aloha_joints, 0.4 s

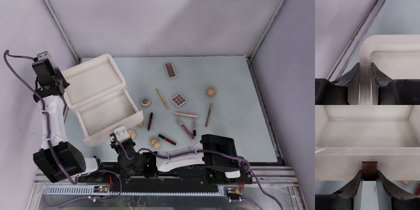R joints 91 112 73 31 60 7, 138 198 199, 86 50 -6, 50 -86 0, 20. L joints 22 76 75 -30 -7 -4, 354 475 270, 74 43 -51, 50 -86 0, 15. Camera -175 7 949, 51 3 -86, 1 -100 -2
[0.391, 1.332, 1.303, -0.521, -0.128, -0.064, 0.18, 1.591, 1.949, 1.270, 0.534, 1.056, 0.128, 0.23]

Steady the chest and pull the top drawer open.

[0.391, 1.332, 1.303, -0.521, -0.128, -0.064, 0.09, 1.602, 1.922, 1.259, 0.495, 1.065, 0.147, 0.54]
